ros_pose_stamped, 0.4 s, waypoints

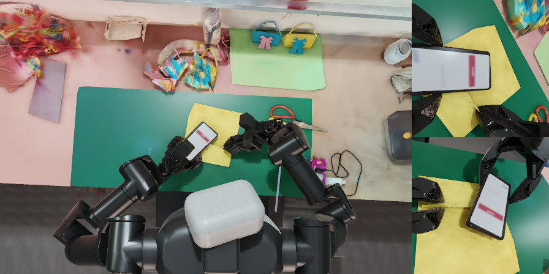R 269 -47 21, -19 69 -70, 88 -19 -43, 9. L 271 84 29, 41 -40 -82, -69 -72 1, 82. Camera 218 31 1486, 6 0 -100, 0 -100 0
right_pose: {position: {x: 0.2691, y: -0.0475, z: 0.0207}, orientation: {x: -0.760, y: -0.520, z: -0.128, w: 0.368}}
right_gripper: {position: 0.0088}
left_pose: {position: {x: 0.2708, y: 0.0841, z: 0.0291}, orientation: {x: 0.885, y: -0.356, z: 0.277, w: 0.117}}
left_gripper: {position: 0.0815}

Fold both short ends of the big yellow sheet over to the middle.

right_pose: {position: {x: 0.2550, y: -0.0495, z: 0.0222}, orientation: {x: -0.838, y: -0.382, z: -0.190, w: 0.340}}
right_gripper: {position: 0.0000}
left_pose: {position: {x: 0.2277, y: 0.0917, z: 0.0308}, orientation: {x: 0.885, y: -0.348, z: 0.287, w: 0.116}}
left_gripper: {position: 0.0406}
